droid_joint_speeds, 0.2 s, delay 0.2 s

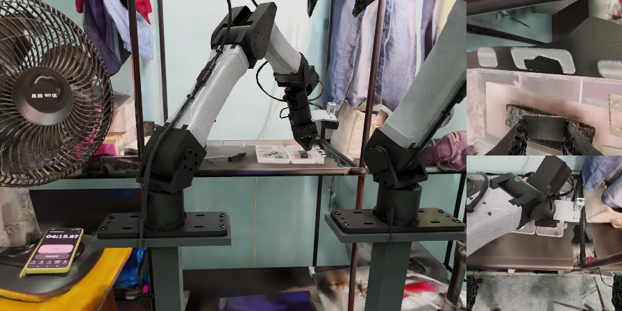R joints 26 65 101 -85 17 18, 222 -134 374, 69 2 -72, 2 -100 -1, 94. L joints -37 137 111 -37 2 58, 451 -163 39, 34 -32 -88, -92 5 -38, 27. Camera -471 102 251, 97 -4 -25, -4 -100 0

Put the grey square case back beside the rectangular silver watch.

[0.00, 0.00, 0.00, 0.00, 0.00, 0.00, 0.00, 0.00, -0.01, -0.05, 0.05, 0.01, 0.00, 0.76]
